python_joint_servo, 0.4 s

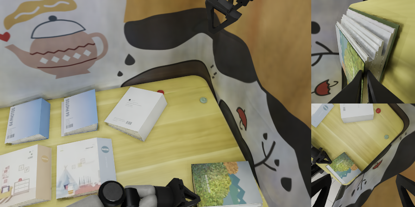R joints -120 32 -86 -60 46 67 -79, 479 -176 464, 17 17 -97, 70 -72 0, 88. L joints -30 43 -73 -110 -63 -28 -8, 258 -96 44, -6 -88 -48, -6 48 -88, 8. Camera 31 66 791, 61 -13 -78, -21 -98 0
right.servo_j([-2.091, 0.555, -1.503, -1.048, 0.810, 1.168, -1.373])
right.gripper.move(0.088)
left.servo_j([-0.528, 0.753, -1.270, -1.926, -1.100, -0.484, -0.138])
left.gripper.move(0.008)

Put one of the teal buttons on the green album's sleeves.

right.gripper.move(0.090)
left.servo_j([-0.536, 0.768, -1.290, -1.953, -1.167, -0.444, -0.158])
left.gripper.move(0.022)
